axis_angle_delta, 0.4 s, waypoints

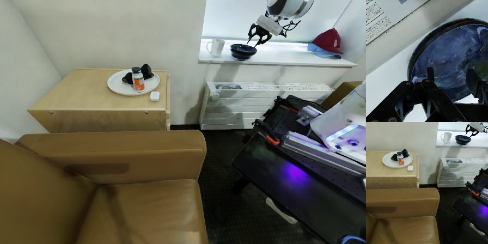R 538 -425 107, 38 -16 -91, 90 30 32, 49. Camera 157 572 353, 47 -50 -72, -69 -73 5

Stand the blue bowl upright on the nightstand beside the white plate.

position: -4.5 -2.0 0.2; rotation: 0.60 0.14 -0.79 11.7; gripper: 4.9
